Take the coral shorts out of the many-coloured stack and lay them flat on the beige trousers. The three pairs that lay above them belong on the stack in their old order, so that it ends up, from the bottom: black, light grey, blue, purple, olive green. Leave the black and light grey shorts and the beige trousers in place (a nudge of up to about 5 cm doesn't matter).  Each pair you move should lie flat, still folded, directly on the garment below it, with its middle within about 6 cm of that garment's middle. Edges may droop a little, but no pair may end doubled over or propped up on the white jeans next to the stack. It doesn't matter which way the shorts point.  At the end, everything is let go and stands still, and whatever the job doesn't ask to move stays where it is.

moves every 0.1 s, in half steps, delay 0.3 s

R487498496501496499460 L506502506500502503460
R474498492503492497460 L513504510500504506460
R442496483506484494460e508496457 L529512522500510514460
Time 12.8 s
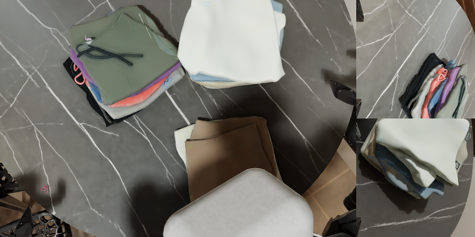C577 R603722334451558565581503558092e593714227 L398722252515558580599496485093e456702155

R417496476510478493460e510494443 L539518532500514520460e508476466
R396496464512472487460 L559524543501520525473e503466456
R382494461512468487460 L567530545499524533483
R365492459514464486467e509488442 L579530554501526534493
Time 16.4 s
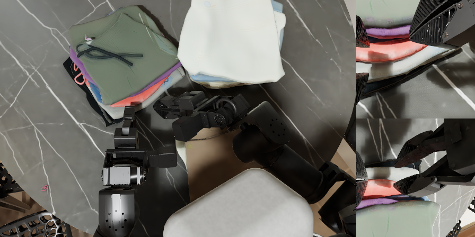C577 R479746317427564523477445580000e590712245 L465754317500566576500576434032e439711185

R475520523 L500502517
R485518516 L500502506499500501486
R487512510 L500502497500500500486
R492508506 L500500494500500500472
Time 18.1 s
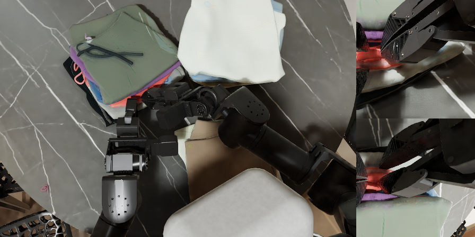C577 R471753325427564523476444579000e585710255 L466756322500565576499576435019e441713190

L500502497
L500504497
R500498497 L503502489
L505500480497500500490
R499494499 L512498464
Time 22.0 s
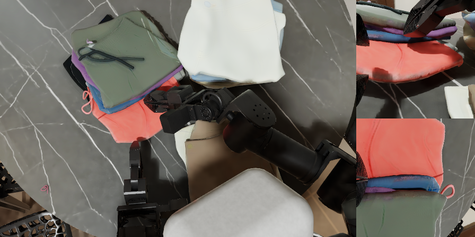C577 R473751321427565523476445580000e591709255 L469753288493541591503591459036e444699155

R496502496
R496502496
R496502496
R496500496
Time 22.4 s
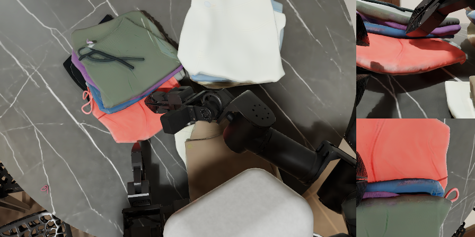C577 R473752321427565523476445580000e591709255 L469755288490538592504592462036e447701155

R499502496
hold
hold
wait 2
R499500501 L499504513494500500500
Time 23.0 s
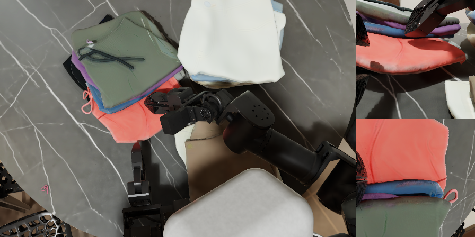C577 R473753321427564523476445580000e590709255 L469755288491538592504592462036e447701156

R497502503 L498506526487500499500
R497504506 L496500535487498499500
R496504507 L498498537489498500500
R496502510 L498502531
R495502509 L498504526
R496502507 L498506517
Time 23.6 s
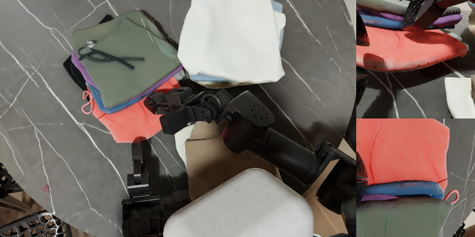C577 R473754321427565522476445580000e590709255 L469758293491548587504588452036e448704160

R497502506 L497498514
R499500504 L497504503501500499484
R499498504 L499506496501500499484
R499498504 L498504493500500500467
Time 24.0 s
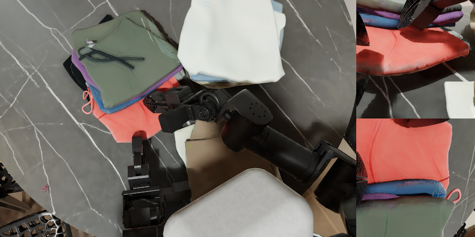C577 R472755322427565522476445580000e589709256 L469759297491549587504587452037e449706163

R499498504 L498506493500500500468
L498506493500500500468
Re506496508 L498508493
Re506496508 L497508494
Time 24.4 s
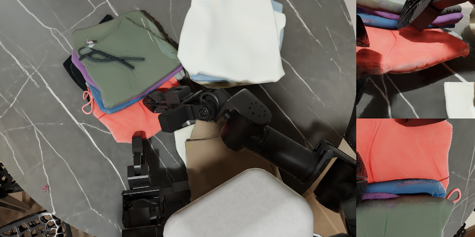C577 R472755322427565522476445580000e589709256 L469759297491548588505588453033e448706163

L497508494
R503502500 L497506494
L497506494
L499506496
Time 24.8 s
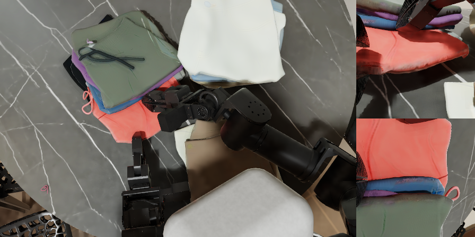C577 R471754322427564522476445580000e589709257 L469759297492547588505588453033e448706163

L499506496
L499506496
L499506496
L499504496
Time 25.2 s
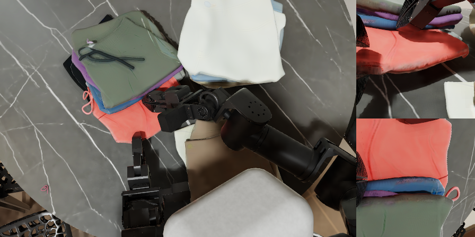C577 R472754322427564522476445580000e589709257 L469759297492547588505588453033e448706163

L500504497
L500504497
L500504497
L500504497
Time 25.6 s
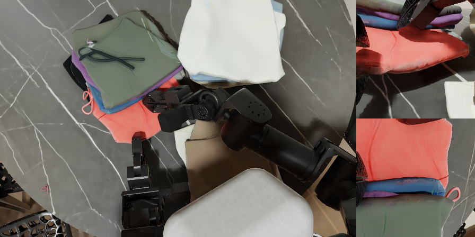C577 R472754322427564522476445580000e589709257 L469759297492547588505588453033e448706163

L500504497
L500504497
L500502494497498500490
L500498492494498500490
R500496503 L500490486490500499490
R499494504 L501482482489500497490
R500492506 L502480477487502499490
R502492507 L505482474486504497470
R500486508 L506478470486508497471
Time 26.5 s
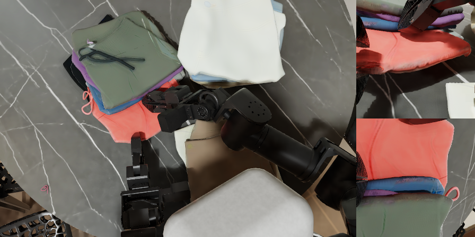C577 R471754322427564522476445580000e589708257 L468756295491551585505586449031e447705162

R500482511 L508472469484510499471
R499478510 L509462470487512499490
R497470509 L505456474493512499490
R496468507 L504454470497514500490
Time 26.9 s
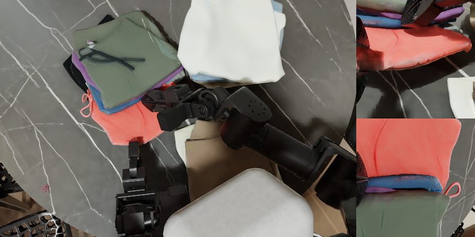C577 R472753322427565522475446581000e589708258 L468753289494561579503579439029e442702159

R496468507 L502452466500516500490
R497474503 L502454463503516500490
R497478500 L499458463506514500490
R497484500 L498466453508512500490
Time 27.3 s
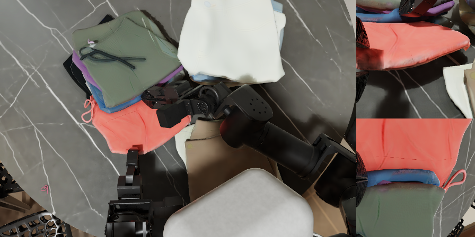C577 R472748324427565522476445580000e589708259 L468747281502566575498575434029e434694155

R497488497 L496468446511512500490
R499492499 L492474439510512498490
R497494500 L489476439510512498490
R499496499 L486478434511514500490
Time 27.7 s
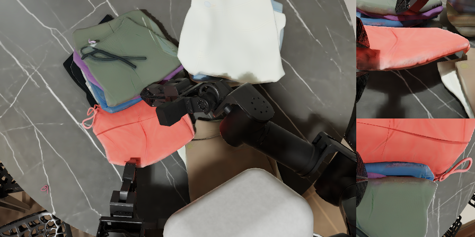C577 R471745324427565523476445580000e589708260 L468742271509563577493578437029e422679151

R499498499 L486478428510514501490
L492484445507512501490
L498486465504510499490
L498488490504504499490
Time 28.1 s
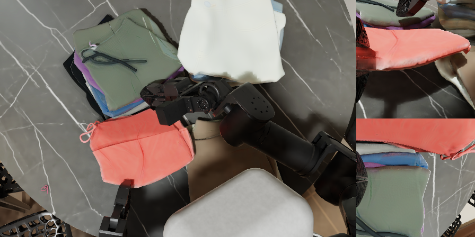C577 R471744324427564523476445580000e589707260 L464738257515558580489582443029e409659151

Re506496506 L501488504e503494494
Re506496506 L502488510e508500489
L502488510
L502490510
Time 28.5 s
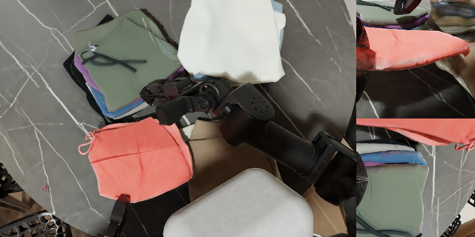C577 R471744324427564523476445580000e589707260 L464738251519557580487582444029e403650155

L503490508
L502490507
L501494504
L501496501
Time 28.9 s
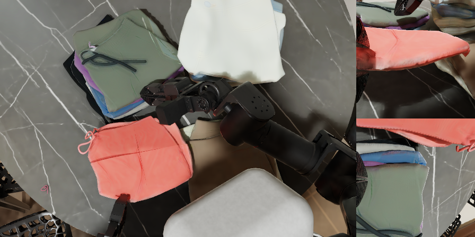C577 R471744324427565522476445580000e589707260 L463738252518557580487582445029e404650154

hold
hold
hold
hold
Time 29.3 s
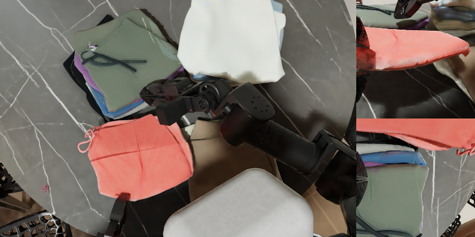C577 R471744324427564522476445580000e589707260 L464737252518556581487583446029e404650154

R503494494 L518502498503508500490
R507490487 L535502498507514498490
R515474476 L568506496513526496490
R525464471 L595508494517536494490
R531446477 L607512498514538494490
R535438484 L605512506510534496490
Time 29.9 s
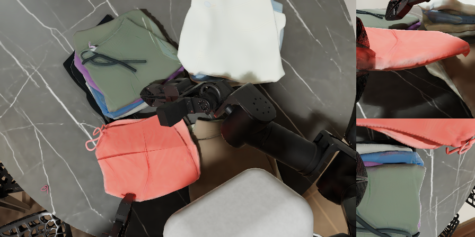C577 R473741322427565522476445580000e591707260 L471736252528551581484586452029e404653154

R535430489501500501540 L602512515504528499490
R534428491501500501540 L602512521503526500490
R527446495501500501540 L599512523503526500490
R517464497501500501532 L595512525503526500490
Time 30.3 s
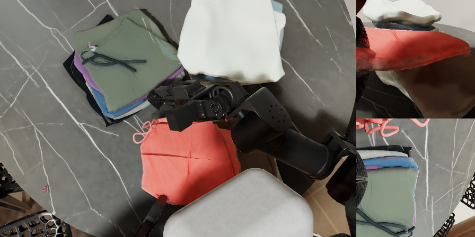C577 R479729318427565522476445580005e596706259 L494739252550545574475589463029e409665154

R510484498500502500520 L570524520499518501490
R504494499500500500511 L547536515496510504490
L521550509493504507490
L507554504493502507490
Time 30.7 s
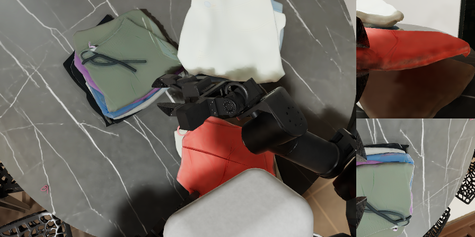C577 R483721317427564523476444580053e599705259 L513742255562545564469589468029e417680154

L499548504494500506490
L499542501
L499528501
L499518499
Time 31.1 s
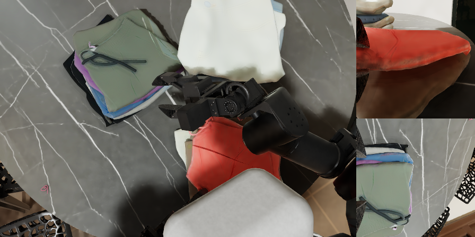C577 R483721317426564523476444580056e599705259 L516752256561550561464586465029e422687156

L500508500
L500504500
hold
hold
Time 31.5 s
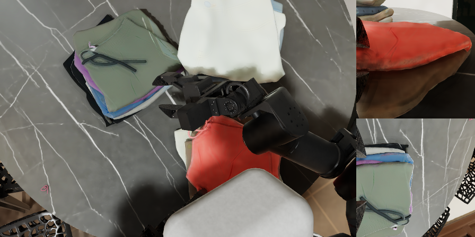C577 R483721317427564523476444580056e599705259 L515756256561551561464586464029e423688157

L499500501499500501517
L500496503499500501517
L500490500500500500515
L499488499500500500507
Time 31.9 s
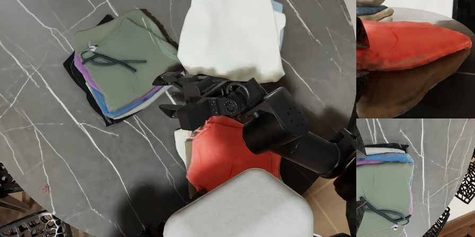C577 R483721317427564523476444580056e599705259 L515756256561551561463586464029e423688157

L487492488
L477496478
L470498468
L465496464
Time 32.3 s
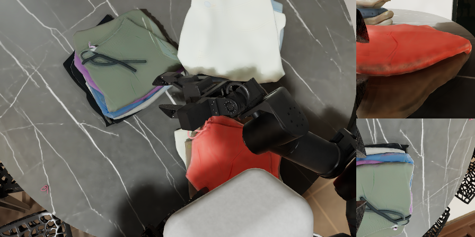C577 R483721317427564523476444580056e599705259 L515753256561550561464586465045e421686156

L454482453496500501513
L445470445497500503513
L455472451499502501511
L469482460497502500505
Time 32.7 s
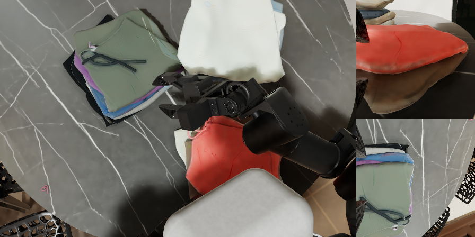C577 R483721317427564523476444580056e599705259 L508751249561551561464586464047e414678156

L481492479
L494500489
L497502497
hold
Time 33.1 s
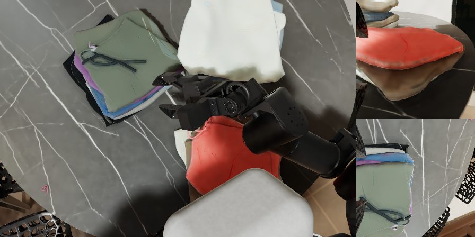C577 R483721317427564523476444580056e599705259 L502746242561551561464586464058e406666158

hold
hold
hold
hold
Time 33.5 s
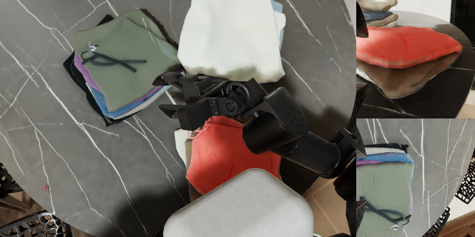C577 R483721317427564523476444580056e599705259 L501746242561551561464586464058e405665158

hold
hold
hold
hold
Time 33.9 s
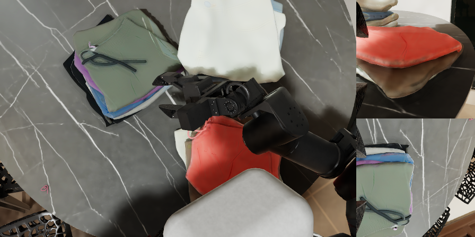C577 R483721317427564523476444580056e599705259 L501746242561551561464586464058e405665158

hold
hold
hold
hold
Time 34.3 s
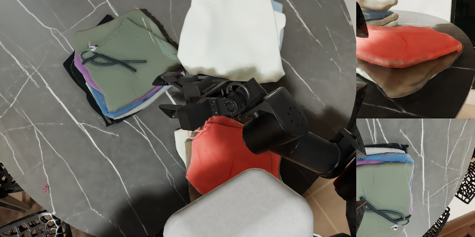C577 R483721317427564523476444580056e599705259 L501746242561551561464586464058e405665158

hold
hold
hold
hold
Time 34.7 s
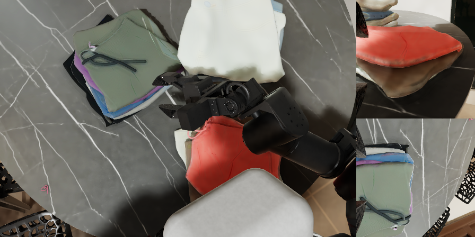C577 R483721317427564523476444580056e599705259 L501746242561551561464586464058e405665158

done
